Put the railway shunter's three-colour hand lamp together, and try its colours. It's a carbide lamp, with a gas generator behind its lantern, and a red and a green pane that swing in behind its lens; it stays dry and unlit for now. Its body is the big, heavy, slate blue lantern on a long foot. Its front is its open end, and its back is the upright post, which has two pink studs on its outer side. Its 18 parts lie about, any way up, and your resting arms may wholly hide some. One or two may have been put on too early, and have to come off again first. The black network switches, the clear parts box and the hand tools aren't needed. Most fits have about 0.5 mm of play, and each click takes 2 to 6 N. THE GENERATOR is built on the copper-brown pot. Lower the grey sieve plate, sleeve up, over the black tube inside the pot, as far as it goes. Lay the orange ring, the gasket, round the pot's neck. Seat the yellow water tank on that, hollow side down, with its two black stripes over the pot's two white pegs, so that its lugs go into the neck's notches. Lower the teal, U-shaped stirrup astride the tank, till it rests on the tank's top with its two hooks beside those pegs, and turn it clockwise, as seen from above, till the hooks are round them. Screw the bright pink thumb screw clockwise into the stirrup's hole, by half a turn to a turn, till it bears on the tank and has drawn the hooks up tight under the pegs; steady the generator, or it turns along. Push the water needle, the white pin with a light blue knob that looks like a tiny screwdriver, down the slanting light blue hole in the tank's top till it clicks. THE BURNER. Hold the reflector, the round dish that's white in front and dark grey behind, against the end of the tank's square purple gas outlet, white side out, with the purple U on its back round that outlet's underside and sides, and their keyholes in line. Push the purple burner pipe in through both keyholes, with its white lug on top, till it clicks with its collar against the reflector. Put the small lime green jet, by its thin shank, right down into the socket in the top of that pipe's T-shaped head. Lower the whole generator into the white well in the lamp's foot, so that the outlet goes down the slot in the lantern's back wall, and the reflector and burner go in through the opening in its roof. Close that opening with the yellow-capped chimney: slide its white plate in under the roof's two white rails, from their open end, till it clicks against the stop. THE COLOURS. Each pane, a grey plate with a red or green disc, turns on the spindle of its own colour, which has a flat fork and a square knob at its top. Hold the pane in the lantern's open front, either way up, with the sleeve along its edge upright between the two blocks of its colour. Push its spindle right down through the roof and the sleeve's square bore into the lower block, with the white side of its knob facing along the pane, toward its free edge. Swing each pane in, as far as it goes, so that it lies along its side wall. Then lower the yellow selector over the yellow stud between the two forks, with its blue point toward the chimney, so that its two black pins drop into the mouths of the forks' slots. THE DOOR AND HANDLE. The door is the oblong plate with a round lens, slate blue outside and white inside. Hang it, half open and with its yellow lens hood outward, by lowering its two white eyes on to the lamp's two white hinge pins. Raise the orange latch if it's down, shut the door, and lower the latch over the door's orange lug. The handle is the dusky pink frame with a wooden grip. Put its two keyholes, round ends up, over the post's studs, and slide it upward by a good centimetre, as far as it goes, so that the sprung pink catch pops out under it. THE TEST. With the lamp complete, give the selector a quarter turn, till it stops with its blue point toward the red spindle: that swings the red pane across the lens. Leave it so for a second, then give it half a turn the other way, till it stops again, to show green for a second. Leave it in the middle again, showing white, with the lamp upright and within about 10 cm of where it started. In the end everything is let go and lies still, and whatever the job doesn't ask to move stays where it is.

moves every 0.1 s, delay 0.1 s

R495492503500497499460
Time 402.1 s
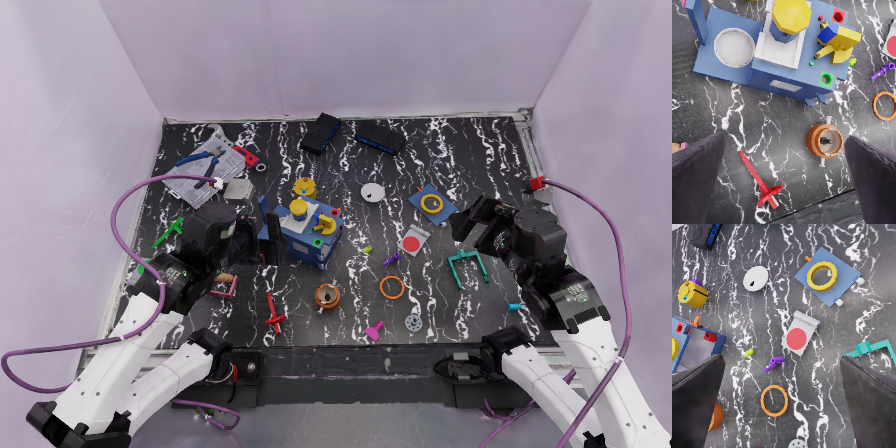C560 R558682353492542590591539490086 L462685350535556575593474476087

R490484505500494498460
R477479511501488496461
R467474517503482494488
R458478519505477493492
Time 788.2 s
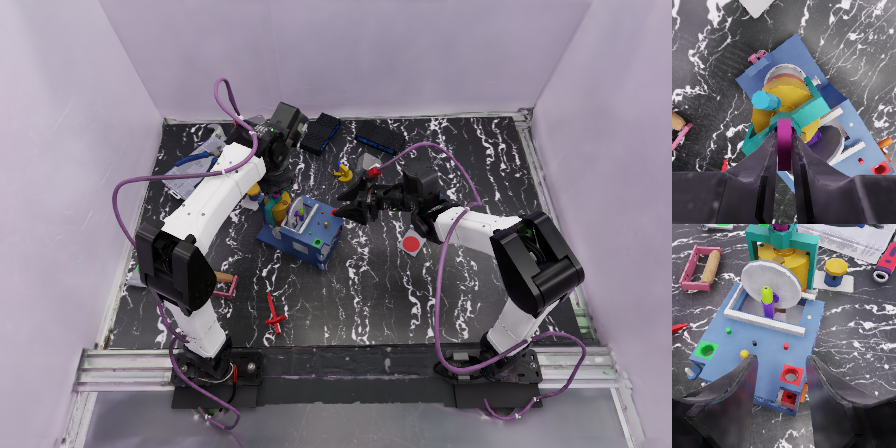C560 R493703374403514521521500598036 L460693387476585547588499547009

L500516500
L501518500
L500519500
L500518500
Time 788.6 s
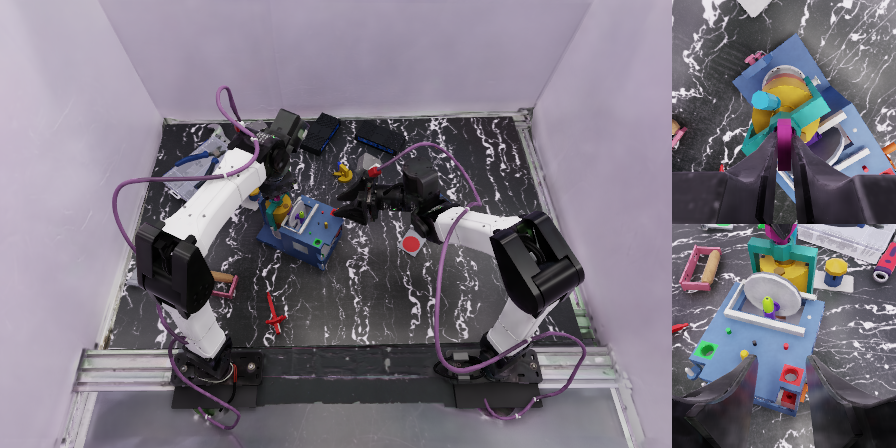C560 R493703374403514521521500598036 L460698387477585548588498547009

L500517500
L500514500
L500512500
L500508500
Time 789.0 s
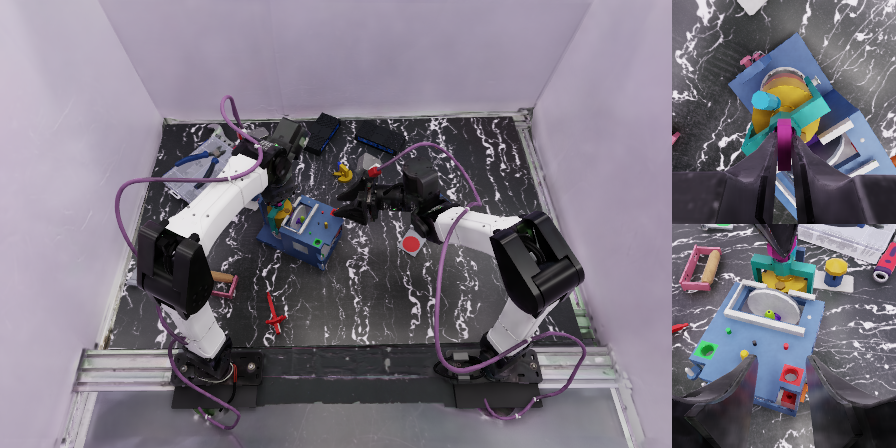C560 R493703374403514521521500598036 L460703387476585548588498547009

L500507500
L500507500
L500509500
L501509500
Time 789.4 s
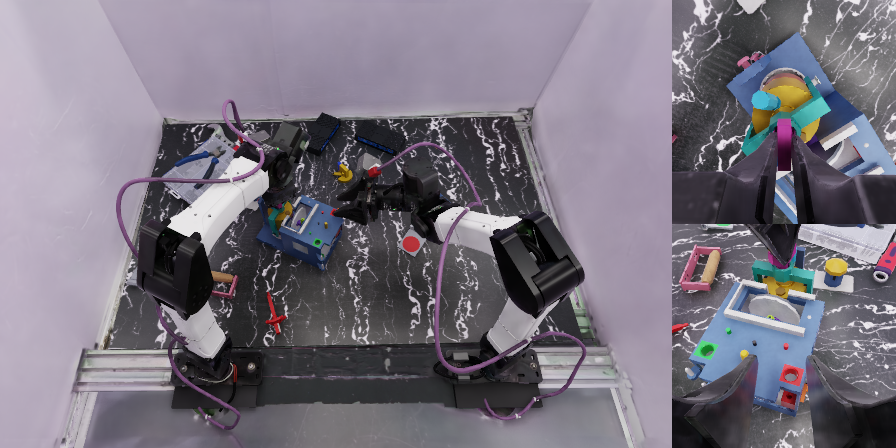C560 R493703374403514521521500598036 L460705387476585548588498547009

L500506500
L500503500
hold
hold
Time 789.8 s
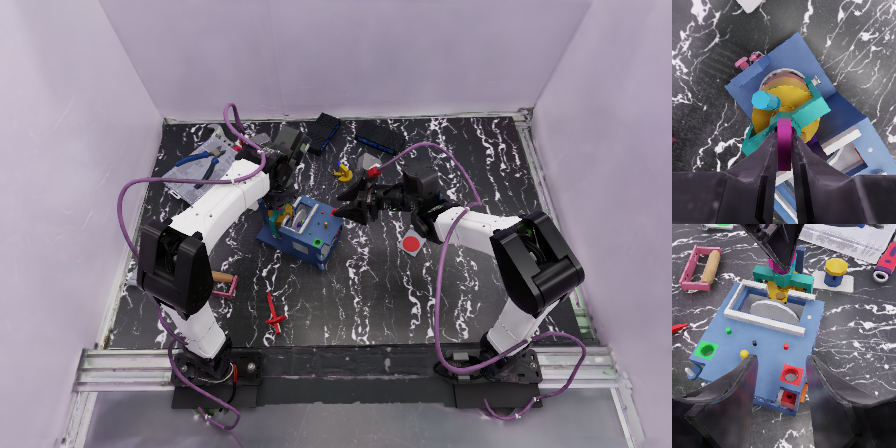C560 R493703374403514521521500598036 L460707387476585548588498547009

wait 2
L500502500
L500503500
L499503500
L499503500
L499504500
L499504500499500500492
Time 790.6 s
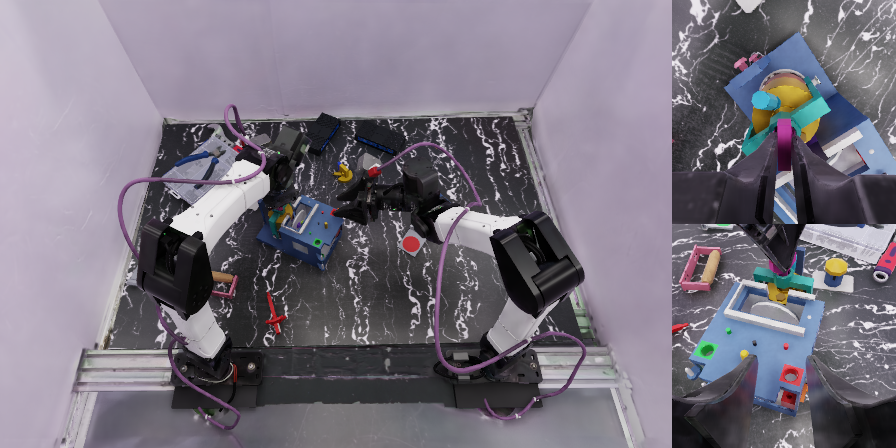C560 R493703374403514521521500598036 L460708387476585548588498547009

L500503500
L500502500
L499502500
L499502500
L499502500
L500502500
L500502500
L501502500
L501502500
L501502500
hold
L501502500
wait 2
L500501500
L499500500499499500492
L499501500
L499502500
L499502500
L499503500
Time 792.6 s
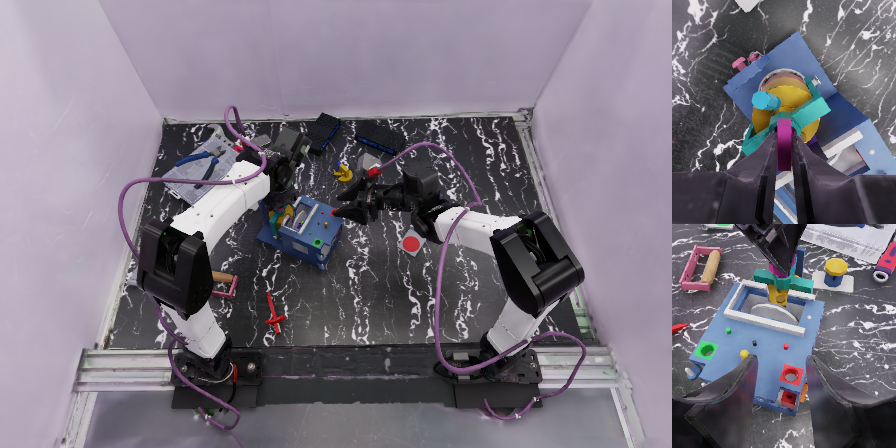C560 R493703374403514521521500598036 L461708387477585548589498547009

L499504500
L499505500
L499506500
L499506500
L499508500
L499509500
L499510500
L499510501
L498509500
L499509500
